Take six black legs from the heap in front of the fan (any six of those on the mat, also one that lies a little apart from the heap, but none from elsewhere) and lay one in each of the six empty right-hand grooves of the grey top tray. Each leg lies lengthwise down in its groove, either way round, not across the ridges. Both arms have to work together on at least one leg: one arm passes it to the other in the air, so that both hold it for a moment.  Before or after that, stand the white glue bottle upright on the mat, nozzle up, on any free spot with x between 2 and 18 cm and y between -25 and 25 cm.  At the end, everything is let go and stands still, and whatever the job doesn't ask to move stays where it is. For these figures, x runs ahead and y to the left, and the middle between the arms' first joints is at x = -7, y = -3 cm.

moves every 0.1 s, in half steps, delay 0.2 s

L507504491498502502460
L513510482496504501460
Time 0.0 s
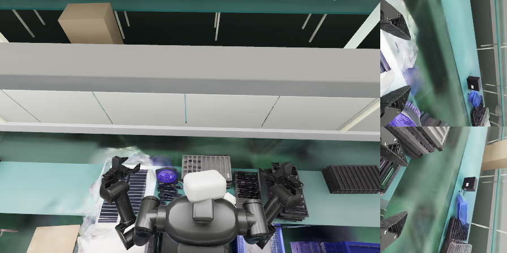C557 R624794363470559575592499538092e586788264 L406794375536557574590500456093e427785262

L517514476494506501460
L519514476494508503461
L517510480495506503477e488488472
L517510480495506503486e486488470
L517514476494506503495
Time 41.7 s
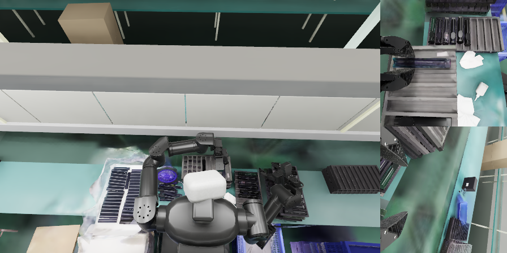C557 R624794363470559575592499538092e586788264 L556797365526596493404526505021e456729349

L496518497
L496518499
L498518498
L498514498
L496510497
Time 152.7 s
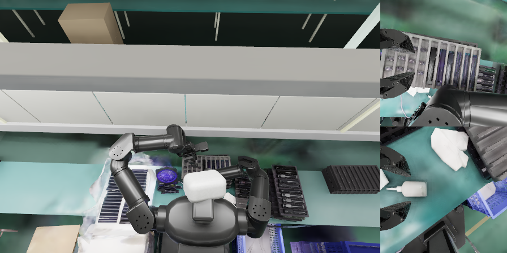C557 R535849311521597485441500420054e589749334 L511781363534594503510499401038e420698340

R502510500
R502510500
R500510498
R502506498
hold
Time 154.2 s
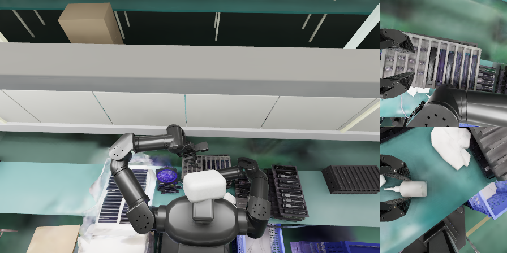C557 R535852310521597485441500419035e589751333 L511781363534594503510499401038e420698340

R500500500500500500488
R506494503505506505490
R511490506511510512490
R518484504514514518490
R518482502513518520490
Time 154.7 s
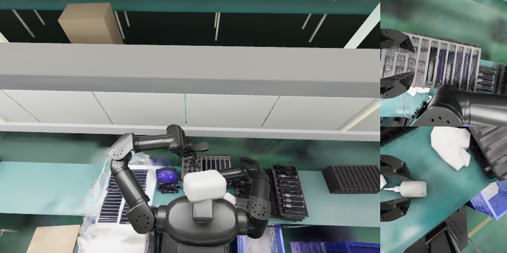C557 R536851312517598489438502421035e594751331 L511781363534594503510499401038e420698340

R516484498510514515490
R514484500512512516490
R516482502516514518490
R516486500512512514490
R514486498512514514490
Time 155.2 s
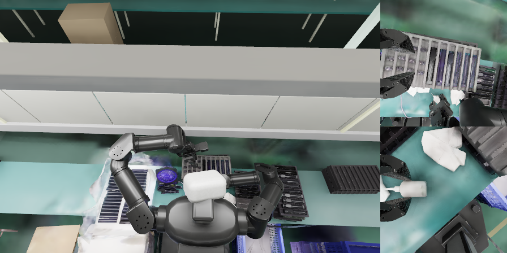C557 R541848314501600501428502431035e612748321 L511781363534594503510499401038e420698340

R516482504520518519490
R515486496513512512490
R512488489513512512490
R512486502522516517490
R520488489522518517490
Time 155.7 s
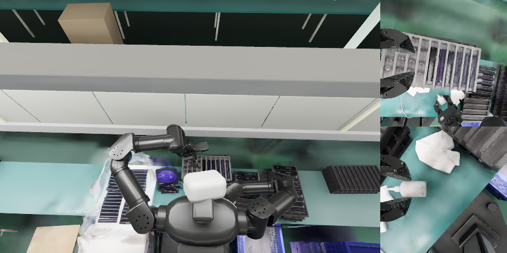C557 R544844316490598517419502441035e627745306 L511781363534594503510499401038e420698340

R514490486524518517490
R510492483524516517490
R511494479524516515490
R509496479524516515490
R507500475524516515490
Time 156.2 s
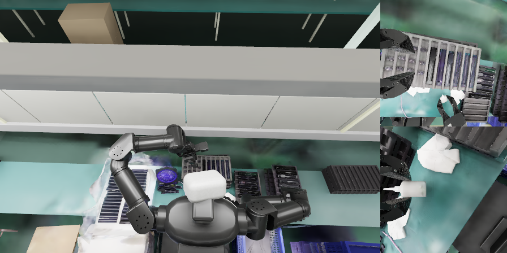C557 R548841318480587544411502455035e635743289 L511781363534594503510499401038e420698340

R507504475525516511490
R507506475525514509490
R501506476527514512490
R501508478529514510490
R499510476529512508490
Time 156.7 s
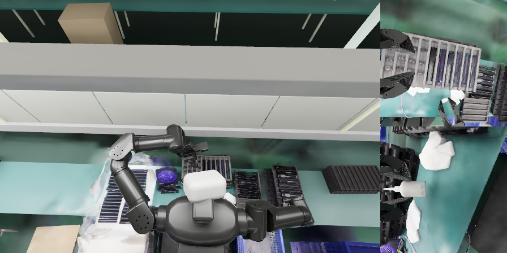C557 R549839316478569569405501470035e634749279 L511781362534594503510499401038e420698340

R499510478529512508490
R498508482529514508490
R498508486531514506490
R498508486529512506490
R498510488528512504490
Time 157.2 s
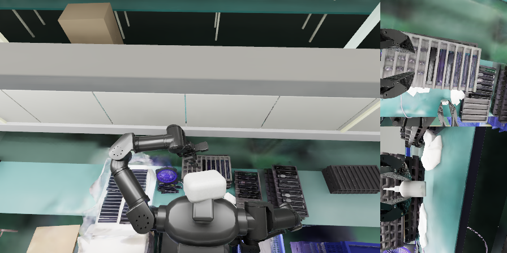C557 R550839312485544589401500483035e625764275 L511781362534594503510499401038e420698340

R499508492520508503490
R497510495510504501490
R500510498e492508473
R498508498504502501490e492506469
R503510496504502499490
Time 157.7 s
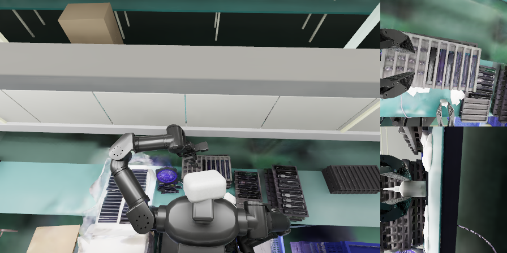C557 R549841311489530595401500489035e616773271 L511781362534594503510499401038e420698340

R500510498504502501490
R498508500506502501490
R498508500
R498506500e494502481
Re500500484
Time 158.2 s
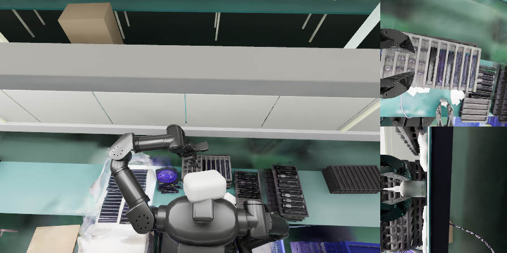C557 R550843310491526596400500490035e614775267 L511781362534594503510499401038e420698340

hold
hold
hold
R502500500500500500520
R500500500500500500520
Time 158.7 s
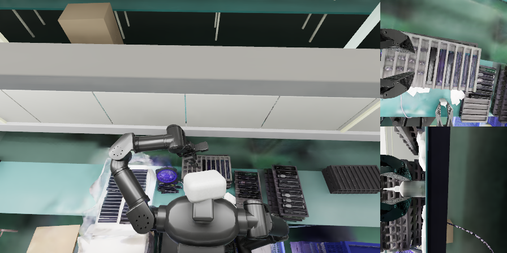C557 R549843310491526596400500490035e613775265 L511781362534594503510499401038e420698340

R500500500500500500517
R500500500500500500508
hold
hold
hold
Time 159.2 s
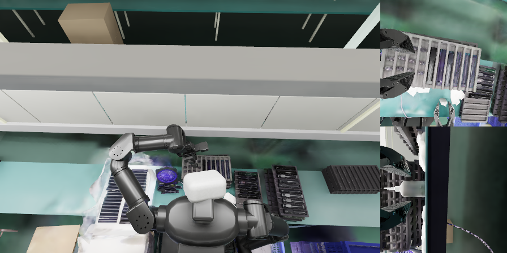C557 R550843310491526596400500490054e614775265 L511781362534594503510499401038e420698340

hold
R501492492
R500484482
R502480474
R501484478
R501486478e508490473
R501484478e508488469
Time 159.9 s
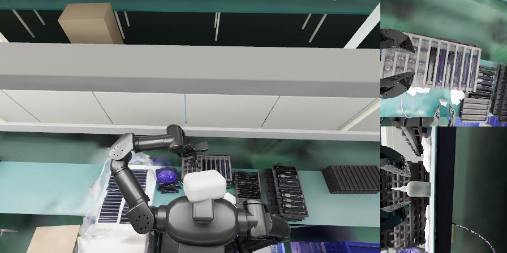C557 R550840307491526596400501491054e615774263 L511781362534594503510499401038e420698340

R504482474
R503484480
R499492490
R494496501
R496498501
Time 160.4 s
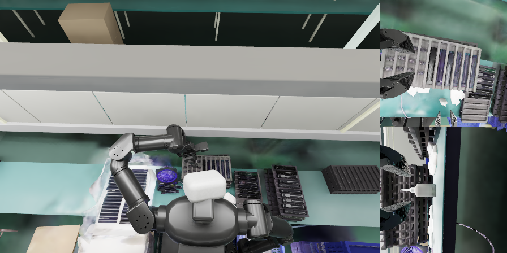C557 R551837302491526596400501491054e617772262 L511781362534594503510499401038e420698340

hold
hold
hold
hold
hold
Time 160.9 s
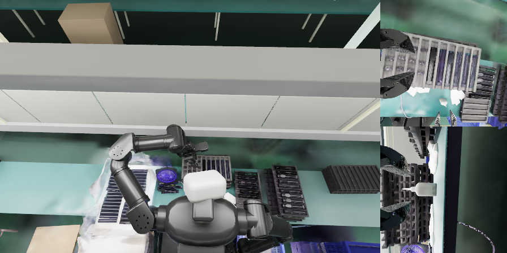C557 R550837302491526596400500491054e617772263 L511781362534594503510499401038e420698340

hold
hold
hold
hold
hold
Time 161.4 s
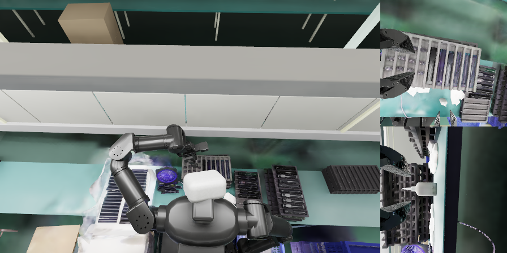C557 R550836302491526596400500491054e617772263 L511781362534594503510499401038e420698340

hold
hold
hold
hold
hold
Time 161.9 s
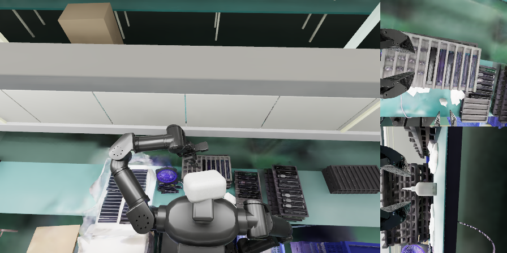C557 R550836302491526596400500491054e617772263 L511781362534594503510499401038e420698340

done
